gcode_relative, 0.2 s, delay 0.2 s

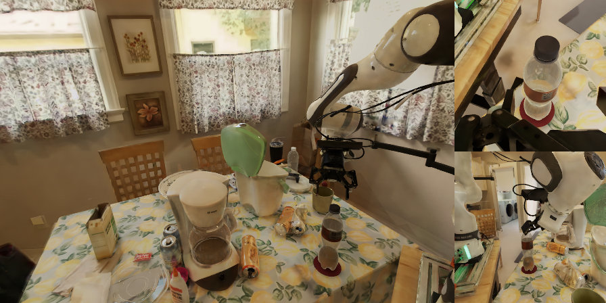R 344 -141 241, -28 72 -63, 93 38 1, 88. Camera 156 550 687, 64 -67 -37, -74 -67 -7

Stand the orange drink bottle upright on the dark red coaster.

G91 G1 X0.0 Y0.0 Z0.0 A0.0 B0.0 C0.0 S87.3
